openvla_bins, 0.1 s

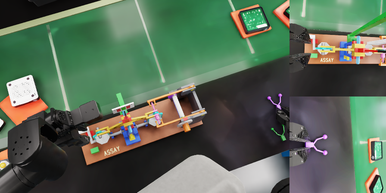R 515 49 1162, -19 -49 85, 97 -23 8, 12. L -186 118 967, 24 20 95, 34 90 -28, 21. Camera 1142, 0 -29 -96

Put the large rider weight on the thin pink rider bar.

128 125 117 128 128 128 0 128 128 128 128 128 128 61
